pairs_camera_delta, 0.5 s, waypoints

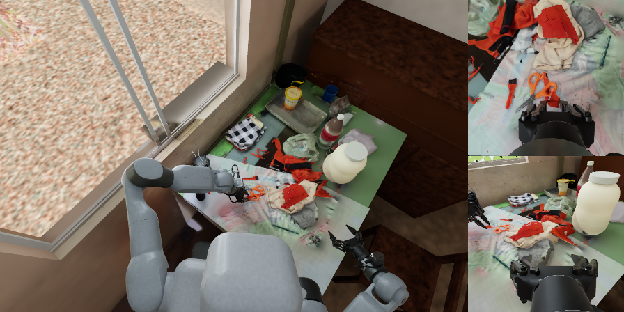R 464 325 1121, -24 -41 88, 96 -25 15, 89. L 72 216 1304, 46 35 82, 10 89 -44, 31. Camera 1305, 1 -46 -89

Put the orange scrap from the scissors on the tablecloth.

L: position x=+0 y=+57 z=+5 rotation rx=-0.9 ry=+0.5 rz=+0.5 grip=-31
